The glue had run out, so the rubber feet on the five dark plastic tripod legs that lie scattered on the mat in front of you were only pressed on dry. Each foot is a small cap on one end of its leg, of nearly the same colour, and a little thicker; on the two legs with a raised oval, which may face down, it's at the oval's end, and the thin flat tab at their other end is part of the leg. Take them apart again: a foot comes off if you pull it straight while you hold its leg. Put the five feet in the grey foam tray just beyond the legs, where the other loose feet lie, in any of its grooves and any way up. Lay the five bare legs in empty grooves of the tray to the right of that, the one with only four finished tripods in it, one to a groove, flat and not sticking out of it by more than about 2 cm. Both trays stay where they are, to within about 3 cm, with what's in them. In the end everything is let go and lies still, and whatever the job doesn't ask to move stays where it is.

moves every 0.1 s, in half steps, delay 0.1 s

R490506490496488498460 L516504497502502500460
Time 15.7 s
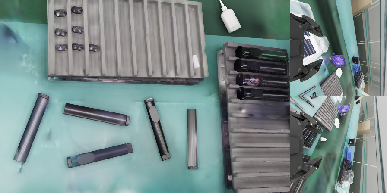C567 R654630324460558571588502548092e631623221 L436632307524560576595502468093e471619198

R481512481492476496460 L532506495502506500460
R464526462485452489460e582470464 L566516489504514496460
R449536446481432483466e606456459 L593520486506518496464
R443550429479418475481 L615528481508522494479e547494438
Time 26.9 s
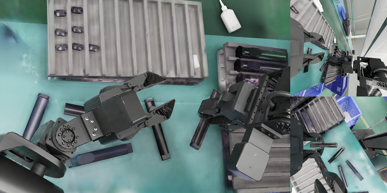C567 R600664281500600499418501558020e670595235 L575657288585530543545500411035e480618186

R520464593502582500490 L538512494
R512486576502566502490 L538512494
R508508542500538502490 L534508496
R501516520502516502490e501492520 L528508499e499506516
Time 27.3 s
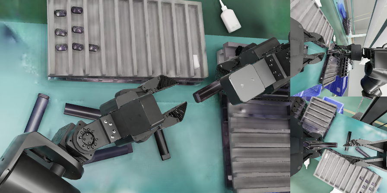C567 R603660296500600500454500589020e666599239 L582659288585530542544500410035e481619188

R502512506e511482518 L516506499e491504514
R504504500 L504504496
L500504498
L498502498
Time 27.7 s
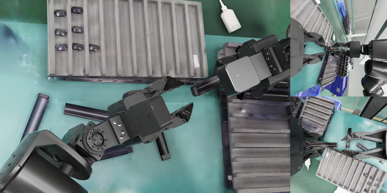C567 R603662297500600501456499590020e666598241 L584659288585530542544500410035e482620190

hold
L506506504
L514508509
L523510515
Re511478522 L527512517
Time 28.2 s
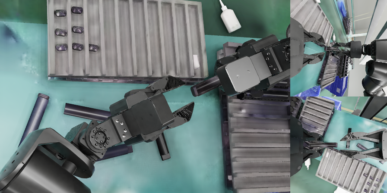C567 R603662297500600500456500590020e666598241 L586660289585530542544500410035e482621191

Re513472525 L523508513e497510532
L516504507e487506529
L506504502500502502479
L502504500498502502479
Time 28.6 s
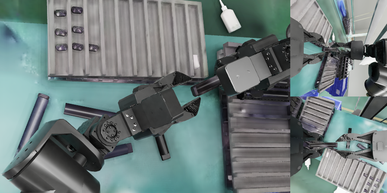C567 R603662297500600501456499590020e668595244 L590661291585531542544500410031e483622196

Re511476522 L500502500498500502483
Re511472524 L498500502500500500493
R506500502 L492498498502500500494e478498509
R512502503 L486500497500500500494e472496507
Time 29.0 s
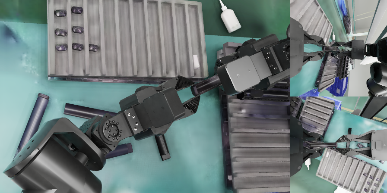C567 R603662297500600501456499590020e669593246 L590662290585531542544499410021e482622196

R527500511 L476500493500500502504
R541500520 L467502490
R549502524502506494490e522458509 L466504492
R556502531504508492490e523458511 L466510498500498502490
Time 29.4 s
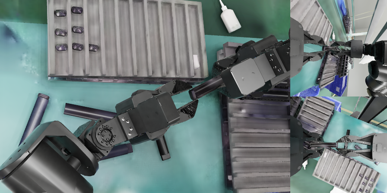C567 R604662297498600499454500589020e671591245 L587661288586531541543499410021e478621196

R519500511 L486502499500498500504
R508500504 L496500496
R504500502
hold
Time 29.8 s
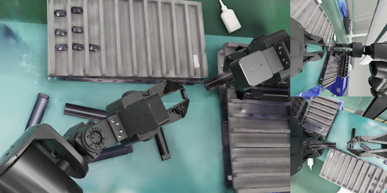C567 R609662300500600500455500589020e673587246 L584661288585531542544499410021e476620194

hold
hold
hold
hold
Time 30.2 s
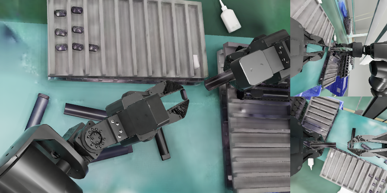C567 R609662300500600500456500590020e673586247 L584661288585531542544499410021e476620194

hold
hold
hold
R506496494500502500490 L500502510500506500500
R512490489500504500490 L499502518500510500500
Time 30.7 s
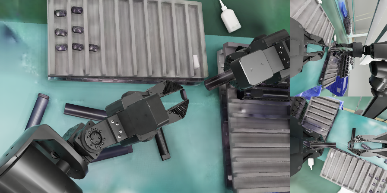C567 R610661300500600500456500590020e675584246 L584662288586531540543499410021e476620196

R533486470500510500490 L494502534502514500500
R550484456500514502490 L494502540502516500500
R567488437498522502490 L492502550502520502500
R575492430498530500490 L495502554502524500500
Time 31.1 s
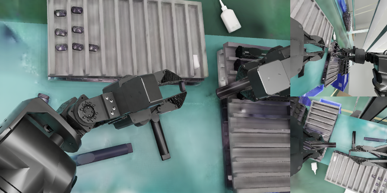C567 R618659292498600500467499594020e680573241 L583663294590531529531499405021e475622206

R573500433498532498490 L493504562502524500500
R565506439498534500490 L493508562502524500500
R554516451498530500490 L495512556502522500500
R548524464500526498490 L496516550500520500500
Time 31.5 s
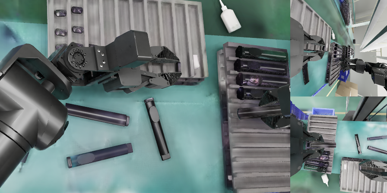C567 R631660280497600500490500600020e685553237 L582664305594531514514500401021e477623222

R527534475498516498490 L500522534500514500500
R517538487498508498490 L501522524500508500500
R502528494 L502520506
R500518494 L502510504
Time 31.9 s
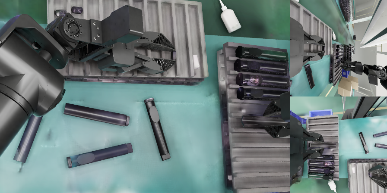C567 R635666277497600500498500600020e686550236 L581668309595531507507500400021e479622231

R498508500 L504504500
R500504498
L504498500e492496506
L502496500e492496506
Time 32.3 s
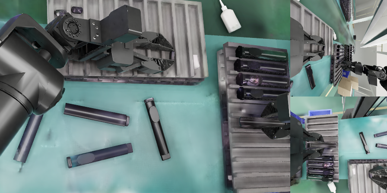C567 R634667277497600500498500600020e686551236 L582669309595531507508499400021e480622232

hold
hold
hold
hold
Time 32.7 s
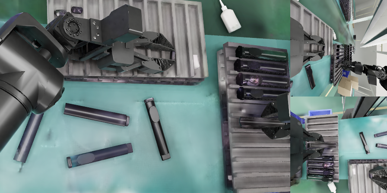C567 R635667277497600500498500600020e686551236 L581669309595531507507500400021e479622233

R500500500500500500514 L502500500500500500514
R500500500500500500511 L502500500500500500510
R500490500500500500509 L500492498500500500507
R498478500 L498486496
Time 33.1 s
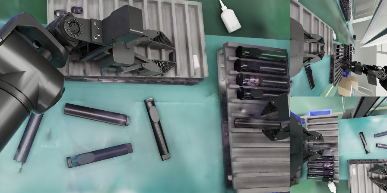C567 R635667276497600499498501600029e686550236 L582668309595531507507500400029e478622232

R482468503502510508500 L495482486500500504500
R466462506503522518500 L493482478500500506500
R440472505507538532507 L491480470500500508505
R420486504510552542507 L488484467500500510505
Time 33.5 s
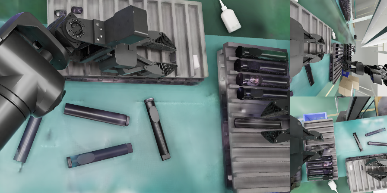C567 R626661276483598503514500599031e686544235 L580665306594534507507500400030e475621230

R410502496512562543505 L488486461500500510500
R406512496516568539500 L488488459498500510500
R407520484513566529500 L486492453498500510500
R407522476509560522500 L486492451501502512500
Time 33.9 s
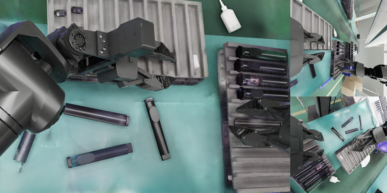C567 R607662277464589528558498581035e685547233 L578662298591541507508500400034e469620224

R401522477505556514500 L485496447499502512500
R401524477500556506500 L486494449499500512500
R403528480496552504500 L486496449499500512500
R407536482494548502500 L488494449501502512500
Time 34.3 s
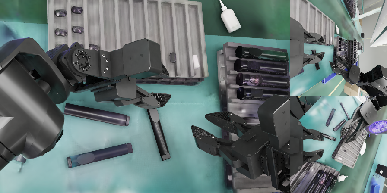C567 R589667275474586544586499551035e681572234 L574661289587549506508500400034e464618219

R431548489496538502500 L488494453501502512500
R445554489498526504500e440604465 L488494455498500510500
R480550493500514500500e464558468 L490496462498500508500
R494536496498506500500 L492498466498500508500
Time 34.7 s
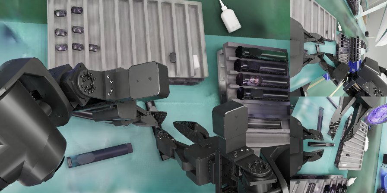C567 R578677273483586547594501533036e672594231 L572660280583556506507500400034e460616216

R502516502 L497500482
R500504504 L500500492
L498502498
hold
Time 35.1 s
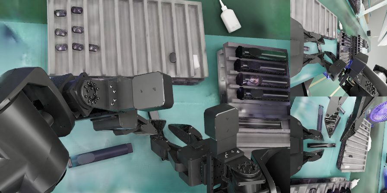C567 R578679273483587547595501532036e670597229 L571660278582557506507500400034e459616215

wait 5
R500506502
R500512504
R500520504
R498524504502500498500
R500520500
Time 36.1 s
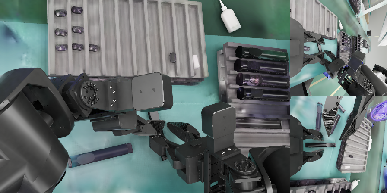C567 R578682274484586548595500532036e669598229 L571660278582557506507500400034e459616214

R500512496
R500506496500500500464
R498504496500500500464
R498502494498498500474
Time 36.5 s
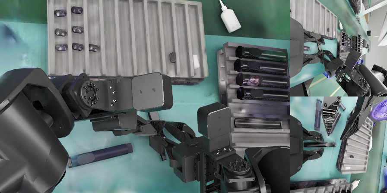C567 R578684275484586548595499532020e669599229 L571660278582557506507500400034e459616214

R500502494498498500481
R500492494498498500481
R502480496498496500481
R510460504500476500490
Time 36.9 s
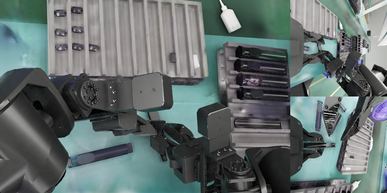C567 R578682273483587546594500534020e671595231 L571660278582557506507500400034e459616214

R519444513502458500490
R529444523504440500490
R529450527504430500490
R539458530506430498490
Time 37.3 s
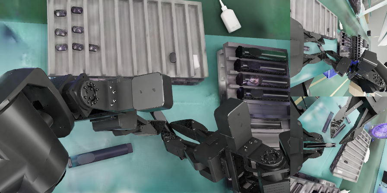C567 R582674273465587535573502569020e678581236 L571660278582557506507500400034e459616214

R535460530504430500490
R535464524504432498490
R535466526506434498490
R531470521504438500490
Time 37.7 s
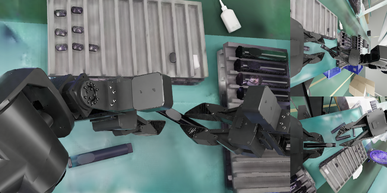C567 R587666276451586514529501596020e683566239 L571660278582557506507500400034e459616214

R531474521502442498490
R527480519502456498490
R521482519504466498490
R512492509502482498490
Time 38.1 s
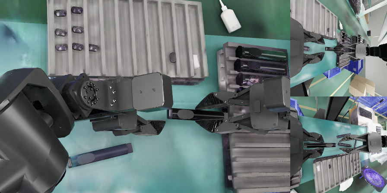C567 R592662279450586496494501600020e684562239 L571660278582557506507500400034e459616214

R504496508
hold
hold
L510504500
L518508497
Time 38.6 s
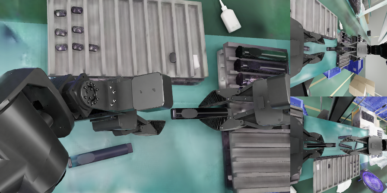C567 R592662279450587496492500600020e684562239 L572660278581558506508500400034e460616214

L530512495
L536514496502498498500
L532508499
L522504495
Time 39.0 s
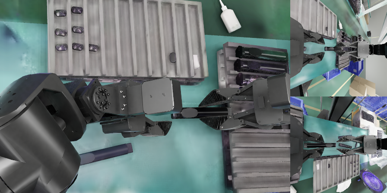C567 R592662280450587496492500600020e684562239 L577662278582557508509501400034e463618215

L510502498498502500480
L504500500500500500480
L502498502500500500484
L504500498500500500494
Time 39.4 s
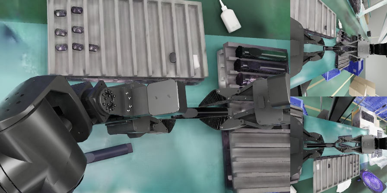C567 R592662280450587496492500600020e684561239 L578663278582557508509501400020e464618215

R506500502 L498500498500502500494
R514500501 L490498496500502500494
R526502503 L476500495498500500504
R536504504 L466504496
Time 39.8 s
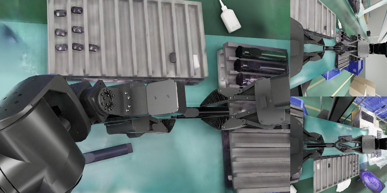C567 R594661280449586496492500600020e685560238 L576662277582557507508500400020e462618215

R532504501 L472502497
R524504497 L480500499
R514504495 L490498498
R506504494 L496500498
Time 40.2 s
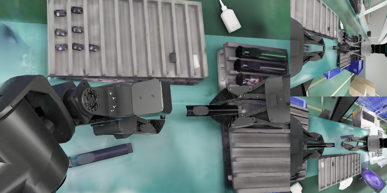C567 R599661281450586497492499600020e685556237 L572663277582557507509500400020e460616213

R502504494
R502504494
R502504496
R502502496
hold
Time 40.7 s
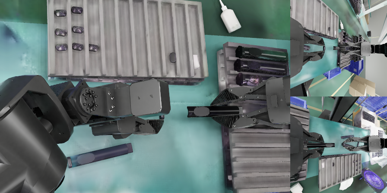C567 R599661280450587496492500600020e685555236 L572663277582557507508500400020e459616213

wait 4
R514500495 L497500514
R530502491500502502490 L495502526
R563504481 L489506555
R587504472498506500490 L487508569
R611508467498508498490 L482510591
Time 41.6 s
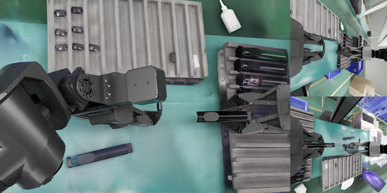C567 R609661277448585497493500600020e686547233 L570664285582557506508499400020e461616218

R620508464498508500490 L481510599
R613518467498506498490 L479512599
R597524471498506498490 L482514589
R559528479 L487516567
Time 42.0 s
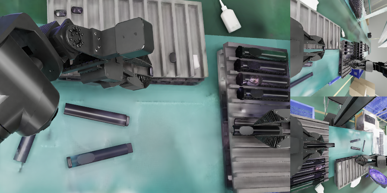C567 R629663271447585498497500600020e686538229 L566667302582557506508500400020e464617228

R537532488 L492516548
R510522498 L497514524
R502514500 L500510508
R498506502 L502506500
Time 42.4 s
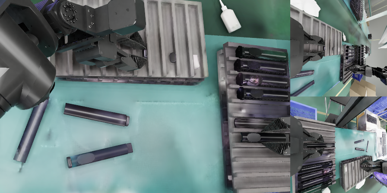C567 R634668269448585498498501600020e686539229 L565669308582557507509500400020e466617232

hold
hold
hold
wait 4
R500500500502500500514 L500500500500502500514
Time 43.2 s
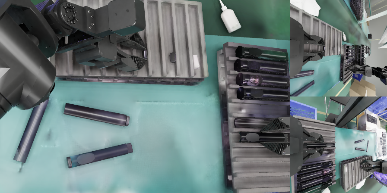C567 R633668269447585498498501600020e686540229 L565670308582557507508500400020e466617232

R500500500502500500511 L500500500500502500510
R498490498500500500509 L500488500500500500508
R496482500 L500478498
R478474511500500498500 L489468482500500504500
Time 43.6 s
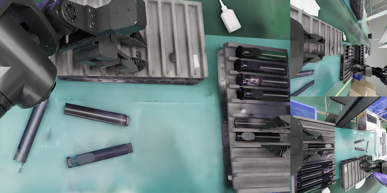C567 R633667269448585498498501600030e686539229 L566668308582557507508500400029e465617232

R461470520500498496500 L476466467500498508500
R435470529502496496506 L461480436499496514505
R425474534504496496506 L446498412499494518505
R410476538504496496505 L437514393497492522500
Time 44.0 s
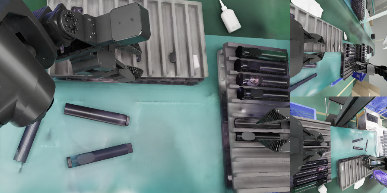C567 R624662273452588498498501600034e686540230 L558664298576565509512500401032e458614225

R408480538504496494500 L433522385495492524500
R402480541504494496500 L432522379495492524500
R402482541504494496500 L430522379495492526500e456460418
R402480543504496496500 L434526379493494524500e464458422
